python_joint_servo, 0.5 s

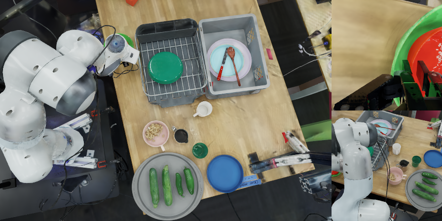R joints 19 34 28 -140 8 179 19, 305 407 56, -8 30 -95, -22 92 31, 15. Camera 442 -86 1114, 3 15 -99, 98 -18 0
arm.servo_j([0.332, 0.585, 0.486, -2.445, 0.139, 3.129, 0.339])
arm.gripper.move(0.015)

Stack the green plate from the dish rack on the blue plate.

arm.servo_j([0.102, 0.354, 0.679, -2.503, 0.209, 2.935, 0.276])
arm.gripper.move(0.055)
